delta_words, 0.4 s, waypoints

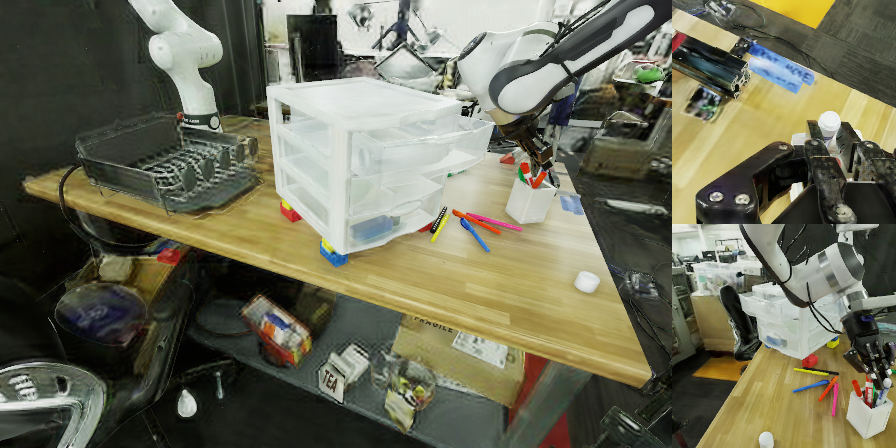R 509 297 749, 71 70 4, 6 0 -100, 14. Camera 443, 1 54 84, 100 -1 0

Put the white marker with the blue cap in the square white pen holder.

R left 1 down 1 tipaway 0 close 10
